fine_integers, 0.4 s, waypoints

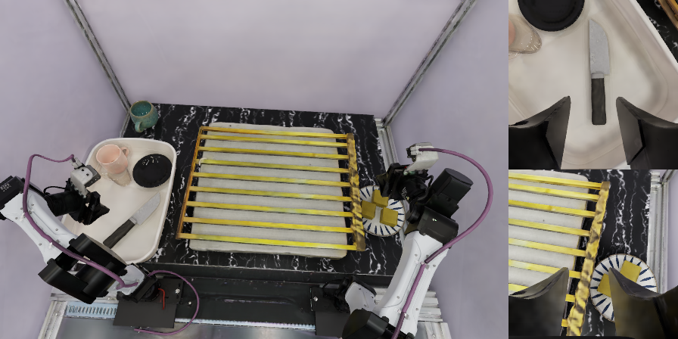R 300 -380 301, 89 14 -43, 16 -99 1, 43. L 207 444 212, 58 -43 -69, -60 -80 -1, 53. Camera -88 -7 985, 49 1 -87, 5 -100 2
29985,-37951,30064,-25821,-2139,-16275,4332,20724,44382,21192,25473,-8576,10907,5285

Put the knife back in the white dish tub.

30002,-37931,30061,-25818,-2146,-16266,4232,20647,44334,21364,25535,-8651,10937,5370
